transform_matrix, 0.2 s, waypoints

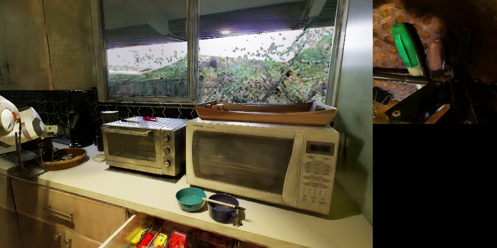R 617 625 34, 40 17 -90, -15 98 12, 7. Camera 33 -602 438, 86 48 -18, 48 -87 -1
matrix: -0.903 -0.152 0.402 0.617 -0.087 0.981 0.175 0.625 -0.421 0.123 -0.899 0.034; gripper: 0.007

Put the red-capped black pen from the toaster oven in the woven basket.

matrix: -0.904 -0.151 0.401 0.617 -0.087 0.981 0.173 0.625 -0.420 0.122 -0.900 0.034; gripper: 0.002
